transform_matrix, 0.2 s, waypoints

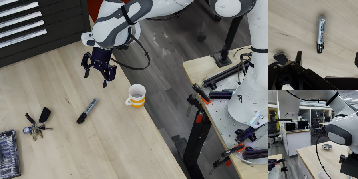R 568 -265 133, 36 29 -89, -63 77 0, 88. Camera 669 538 1207, -18 -55 -82, -95 32 0
matrix: -0.685 -0.633 0.359 0.568 -0.562 0.774 0.293 -0.265 -0.464 -0.001 -0.886 0.133; gripper: 0.088

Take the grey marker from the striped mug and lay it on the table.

matrix: -0.694 -0.630 0.348 0.570 -0.562 0.776 0.286 -0.266 -0.450 0.003 -0.893 0.130
